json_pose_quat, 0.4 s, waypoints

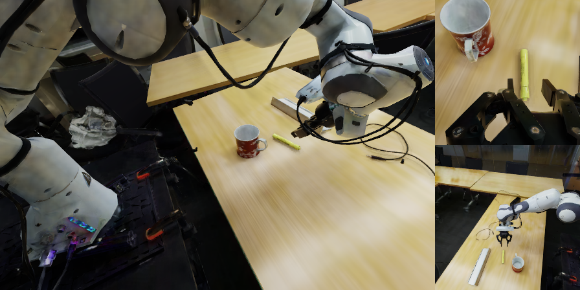R 668 -16 102, -17 62 -76, 96 29 2, 45. Camera 272 -415 558, 20 72 -67, 90 -40 -17
{"arm": {"position": [0.668, -0.016, 0.102], "rotation": [0.271, -0.559, -0.755, -0.211], "gripper": 0.045}}

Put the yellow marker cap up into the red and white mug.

{"arm": {"position": [0.683, -0.023, 0.079], "rotation": [0.260, -0.572, -0.752, -0.198]}}
